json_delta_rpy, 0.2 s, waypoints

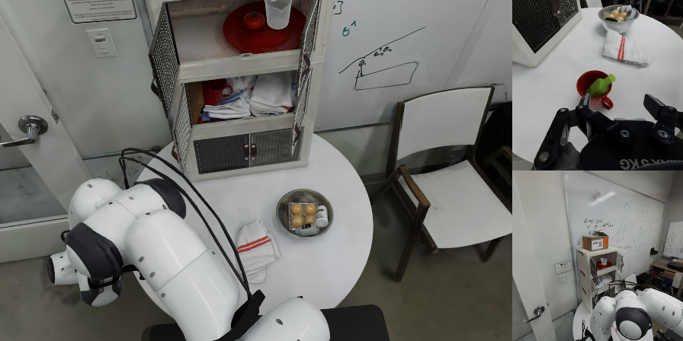R 439 263 146, 36 -70 -62, -91 -42 -5, 87. Camera -118 18 1389, 56 -5 -83, -9 -100 0

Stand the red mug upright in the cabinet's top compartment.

{"arm": {"position": {"x": 10.7, "y": 10.8, "z": -16.3}, "rotation": {"roll": -3.2, "pitch": -0.2, "yaw": 4.5}}}
